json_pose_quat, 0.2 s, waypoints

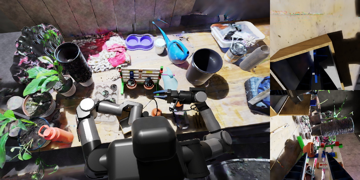R 382 -128 179, 24 95 -19, 24 13 96, 38. L 231 29 39, 2 1 -100, -100 -3 -2, 13. Camera 19 30 1137, 39 -2 -92, -9 -100 -2
{"right": {"position": [0.382, -0.128, 0.179], "rotation": [0.013, 0.171, 0.751, 0.638], "gripper": 0.038}, "left": {"position": [0.231, 0.029, 0.039], "rotation": [0.011, -0.718, 0.696, -0.005], "gripper": 0.013}}

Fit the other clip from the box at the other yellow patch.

{"left": {"position": [0.231, 0.030, 0.039], "rotation": [0.011, -0.719, 0.695, -0.004], "gripper": 0.010}}
